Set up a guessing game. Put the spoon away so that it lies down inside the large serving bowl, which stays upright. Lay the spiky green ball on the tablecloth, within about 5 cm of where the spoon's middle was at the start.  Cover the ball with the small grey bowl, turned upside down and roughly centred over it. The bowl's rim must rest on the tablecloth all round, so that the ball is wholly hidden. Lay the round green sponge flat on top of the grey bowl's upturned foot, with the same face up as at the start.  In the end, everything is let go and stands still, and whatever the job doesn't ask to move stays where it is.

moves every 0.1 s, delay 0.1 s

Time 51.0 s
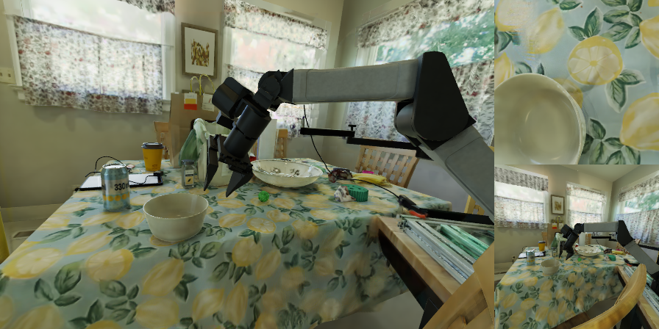C513 R481546365454583532587535536054

hold
hold
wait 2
R497505499500501500500
R493511500500503500500
R490516501500504500500
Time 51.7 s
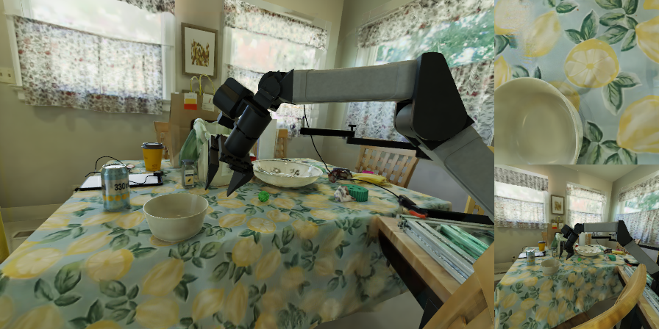C513 R481547366454583532587534535054

R488519501500504500500
R486517501
R485514502
R485512503
R486513503
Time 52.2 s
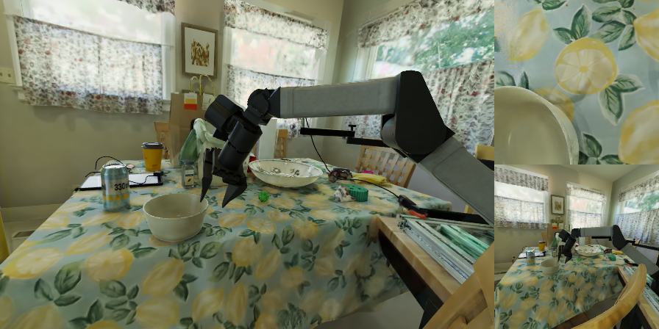C513 R477556368457584534589533531054

R486514504
R487515505
R490511504
R494508504
R496503502
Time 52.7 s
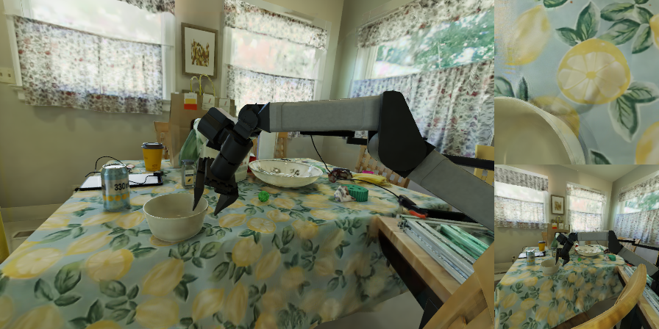C513 R473562370457583534589533531054

R497499502
R498498501
hold
hold
hold
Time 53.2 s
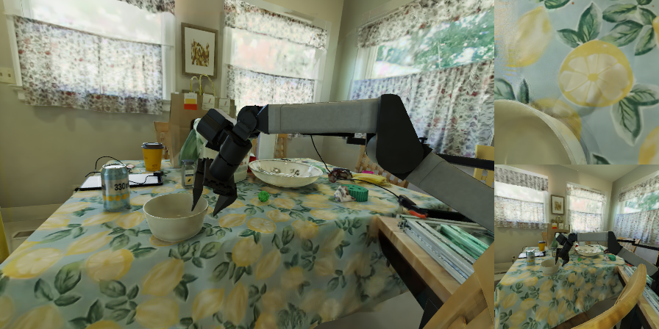C513 R472562370456583534589534531054

R499500501500500500475
R499500501500500500475
R500501500500500499488
R501501500500500499508
hold
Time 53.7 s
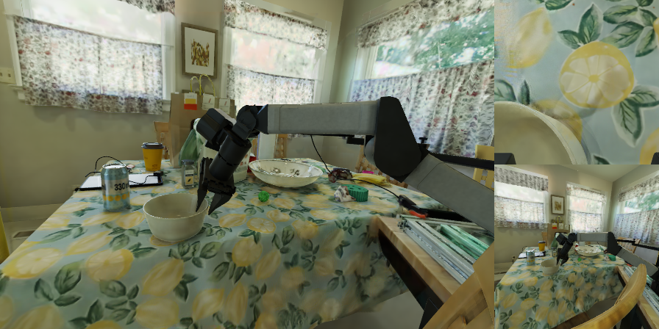C513 R472562370456583534589534531029

hold
hold
hold
hold
R500500500500500500472
R500500500500500500472
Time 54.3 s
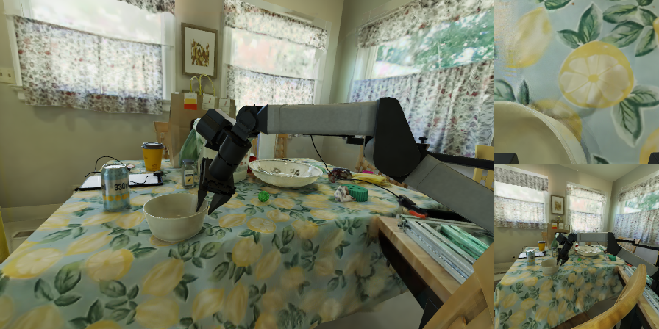C513 R472562370457583534589533531009

R500500500500500500487
R499498499
hold
hold
R499495499
R499491499
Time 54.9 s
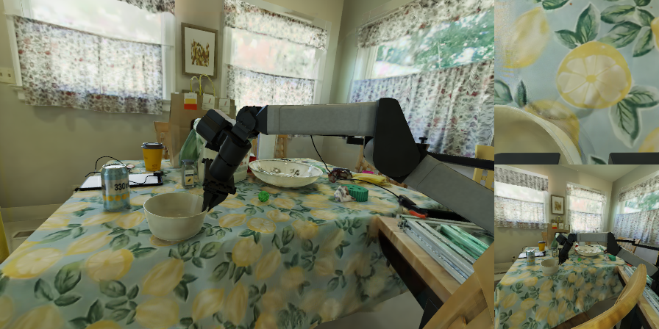C513 R473562370457583535589533531004

R499491499
R497491500
R497491500
R497491500
R497491500
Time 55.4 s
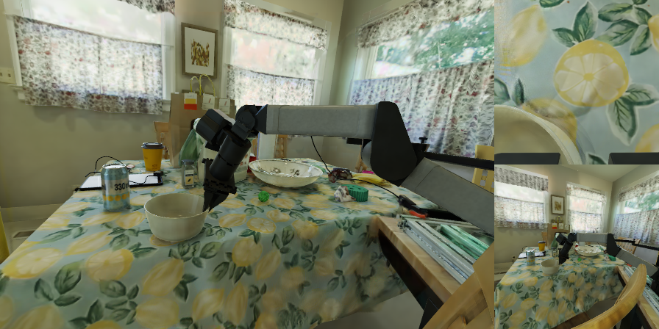C513 R473562370458584534590532531004

R497491500
R497491500
R497491500
R497492500
R498494500
R499496500
R499496500
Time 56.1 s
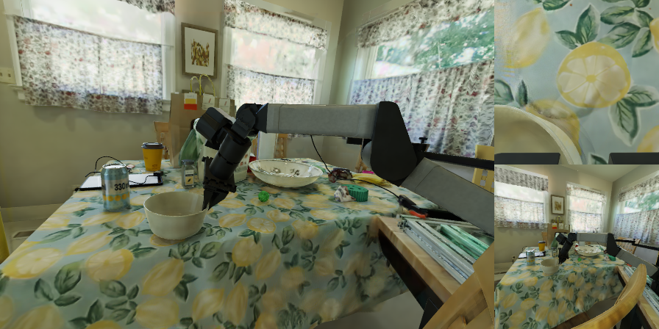C513 R473561370457584534589533531004

R499496500
R499496500
R499496500
R499496500
R499496500
R499496500
R499496500
R499496500
R499497500
R499497500
R499497500
R499497500
R499497500
R500498500
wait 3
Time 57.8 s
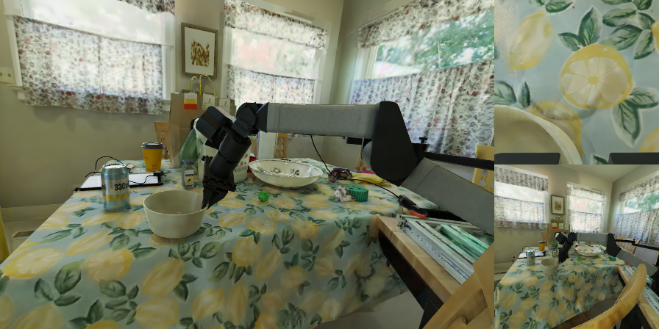C513 R472560371456583535589533531004

hold
R500492500501500501497
R500485500501500502497
R497467500503498506497
R493449500505496510497
R480438500513485516497
R470436499519474520497
R472450501526468516497
R479472502531466509497
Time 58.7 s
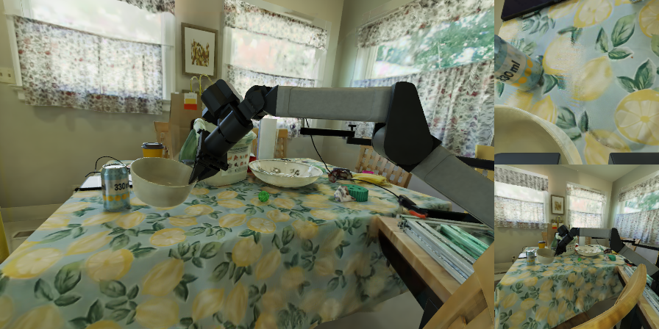C513 R460538373430560538570548554004

R488491513537470503497
R494500524541474500497
R503500534545479498497
R508492542548483500497
R511481537550485501497
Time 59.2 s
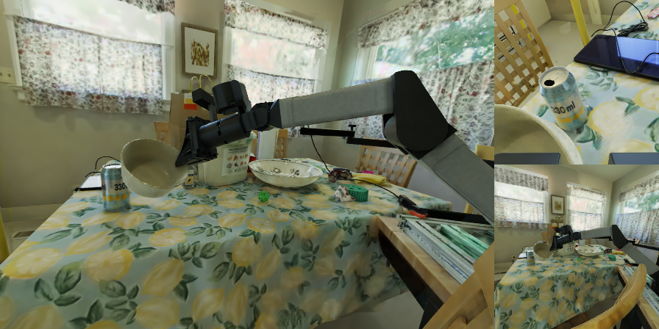C513 R453535383412531535542516590004

R511474528550486501497
R510469508550485502497
R507468492550484504497
R507468476550484505497
R507470468550485505497
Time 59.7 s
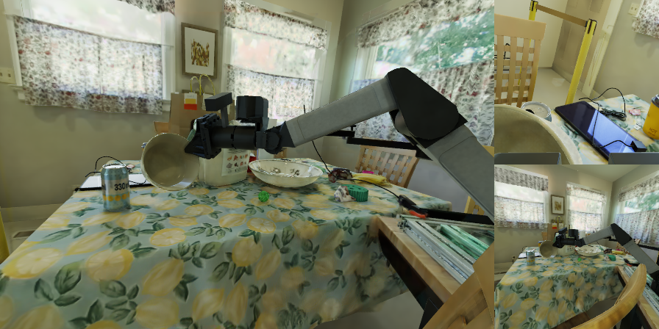C513 R456524390404497528527462589004

R513473464550488505497
R516474462551491507497
R525479470551497506497
R532483482552503506497
R543493507550514502497
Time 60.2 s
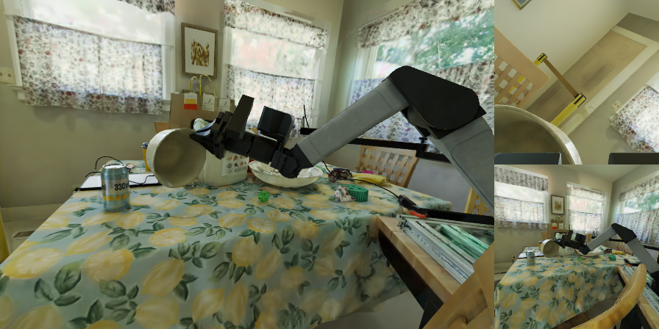C513 R464515379404472507528421554004

R551500528548522500497
R558507552542530497497
R562510566537535495497
R563512568531537493496
R562514564527537492496
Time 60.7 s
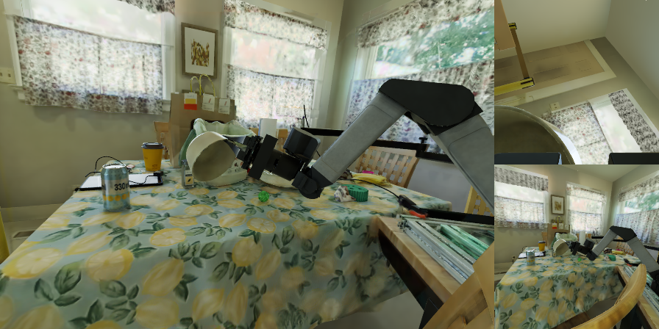C513 R488517399409466523535406497004

R562519558523536489497
R562524556521536488496
R552526545516530488497
R540525534512525488496
R522528518506516489497
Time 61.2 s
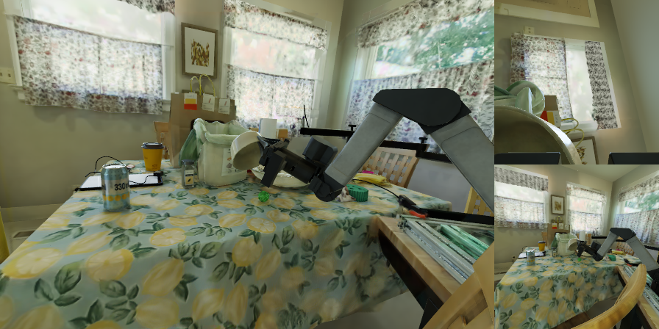C513 R509517418419464547521408466004

R509528506503509491496
R502526501502505493497
R501525501501504493497
R501526501500504493497
R501527501500504493496
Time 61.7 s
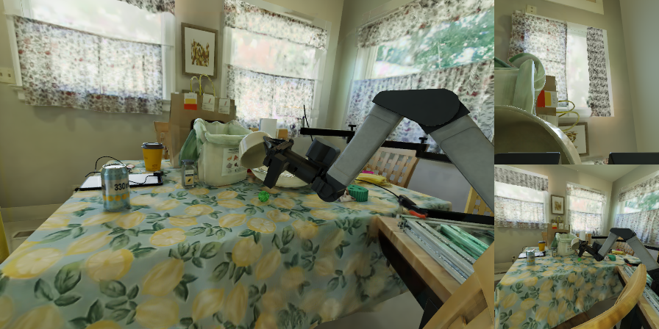C513 R510518419420464548518409463004

R500525501499503494496
R500517501499502496497
R500506500
R500498499
R499497499
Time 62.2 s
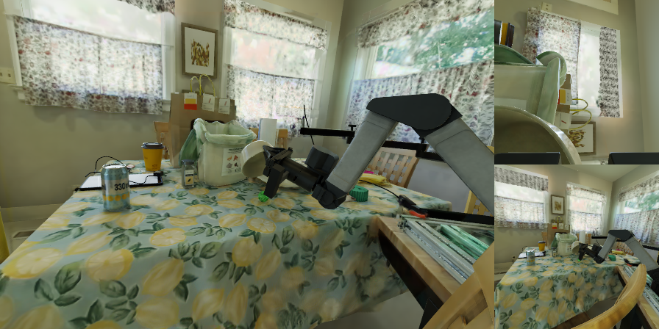C513 R510525419420469551512408463004

R499497499
R500497500
R500497500
R500497500
R500497500
R500497500
R499497499
R499497499
R500497500
R500497500
R500497500
R499498500
R500498500
R500498500
R499502501499500501496
R498507502498500501496
R497517505495500500496
R497528508492500500496
R496535509491500500496
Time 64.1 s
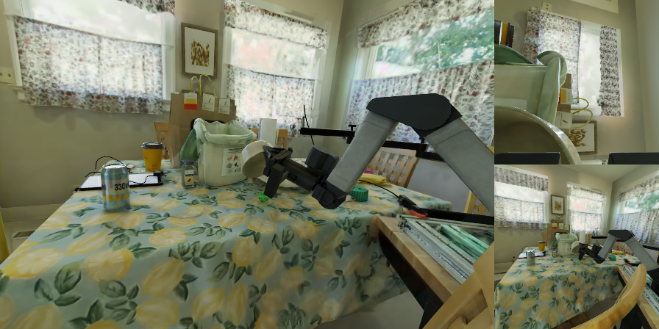C513 R510527420419471551513406467004

R496538510490501499496
R497532508493501499496
R498523507495501500496
R498520506497501499496
R498520505497501499496
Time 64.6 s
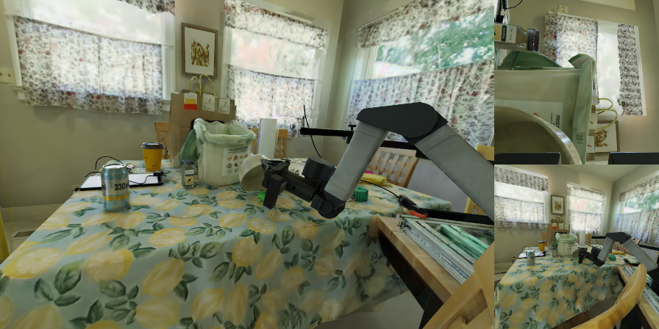C513 R510537421419477553511404475004

R498517505
R498515505
R498511504
R499511504
R499511504
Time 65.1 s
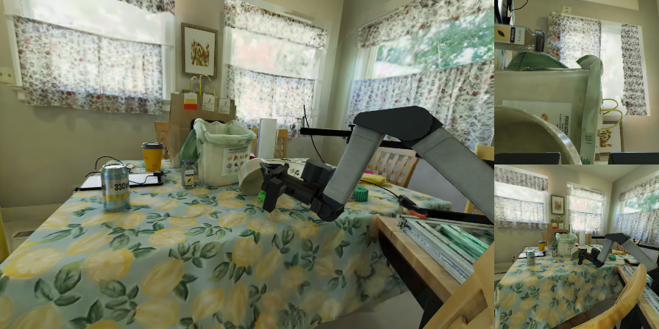C513 R509539421418478553510404475004

R499511504
R499511504
R499511504
R499511503
R500510502498501498496
R501510501497501498496
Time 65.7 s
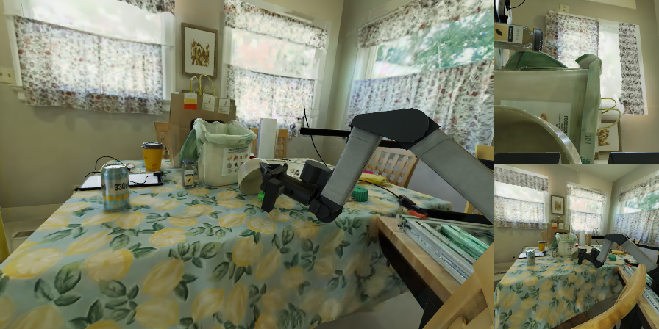C513 R509539422419476554511404474004

R501509501498501498496
R501509501498501498496
R501509501498501498496
R501509500498501498496
R501509500498501498496
R501508501
R500508500
R500508500
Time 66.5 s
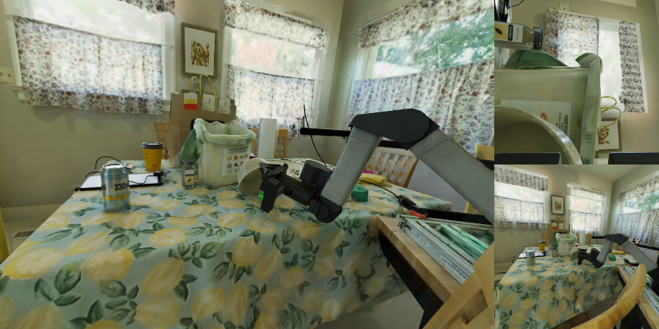C513 R509539422419476554511404474004

R500508500
R501507501
R501507501
R501509500498500499514
R501511499497500499507
R502514495496500498510
